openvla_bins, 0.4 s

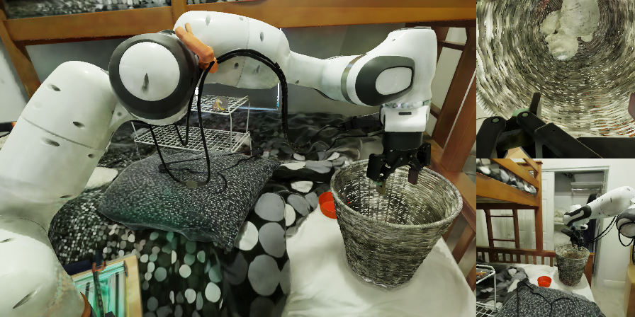R 383 73 582, 17 91 38, 96 -24 16, 88. Camera 629, -5 -87 -48

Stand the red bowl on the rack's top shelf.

94 93 178 125 112 112 254
